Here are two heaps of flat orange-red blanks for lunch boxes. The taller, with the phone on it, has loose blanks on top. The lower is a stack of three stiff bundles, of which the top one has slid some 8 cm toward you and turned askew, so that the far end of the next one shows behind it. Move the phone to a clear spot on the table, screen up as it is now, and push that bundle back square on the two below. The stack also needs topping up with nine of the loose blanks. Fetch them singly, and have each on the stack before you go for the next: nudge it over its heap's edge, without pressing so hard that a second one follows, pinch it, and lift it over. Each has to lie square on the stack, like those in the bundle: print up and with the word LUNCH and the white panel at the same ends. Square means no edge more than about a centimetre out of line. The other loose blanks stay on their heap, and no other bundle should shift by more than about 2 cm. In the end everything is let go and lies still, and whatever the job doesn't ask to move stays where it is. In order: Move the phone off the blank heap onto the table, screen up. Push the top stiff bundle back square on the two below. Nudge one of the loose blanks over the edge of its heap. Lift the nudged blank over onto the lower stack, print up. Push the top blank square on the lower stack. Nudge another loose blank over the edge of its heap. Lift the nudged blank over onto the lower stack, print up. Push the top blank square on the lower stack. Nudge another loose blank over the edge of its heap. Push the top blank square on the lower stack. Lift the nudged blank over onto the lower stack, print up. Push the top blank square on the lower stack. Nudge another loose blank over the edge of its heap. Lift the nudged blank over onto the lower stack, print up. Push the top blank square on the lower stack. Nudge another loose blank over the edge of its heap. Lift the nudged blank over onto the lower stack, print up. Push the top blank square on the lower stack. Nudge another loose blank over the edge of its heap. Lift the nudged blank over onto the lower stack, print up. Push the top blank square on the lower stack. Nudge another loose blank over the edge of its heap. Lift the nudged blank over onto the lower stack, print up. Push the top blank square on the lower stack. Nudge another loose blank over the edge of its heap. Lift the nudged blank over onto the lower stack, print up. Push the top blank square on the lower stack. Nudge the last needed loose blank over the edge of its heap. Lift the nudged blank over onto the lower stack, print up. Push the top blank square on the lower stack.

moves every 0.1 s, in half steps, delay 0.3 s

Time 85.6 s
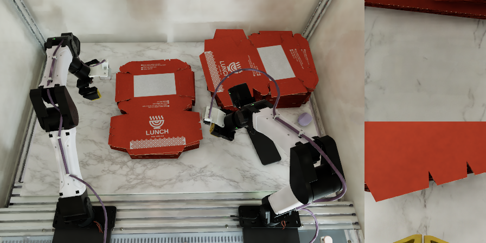C562 R527723358448584512515495599000 L421728408538593500503499400093

R507530487492498496500 L526486500500500480500
R509530485492498496500 L518480501503498485500
R508532484491498495500 L511482501501498489500
R507528487492500496500 L506486501502498493500
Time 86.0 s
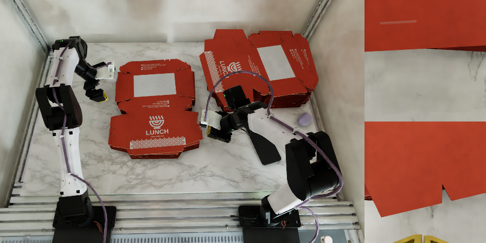C562 R525725357448585510513496599000 L427731408545589496498497400093

R505518491495500497500 L503488500
R503506495 L500492500
L500492500
L499494498
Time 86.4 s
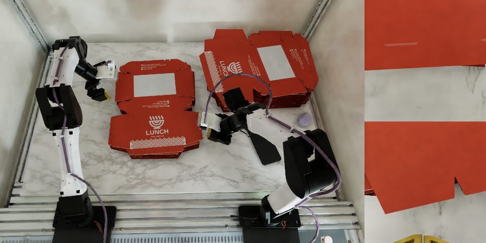C562 R525729355449586507512499599000 L429729408550587497498498400093

L499494498
L497492500
L497488505
L498486507
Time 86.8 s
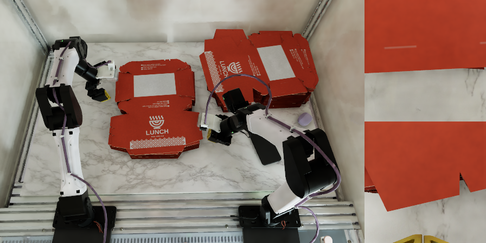C562 R526729355450586507512499599000 L429730407550586496498497400093

L498488507
L497490505
L497494505
L498500504
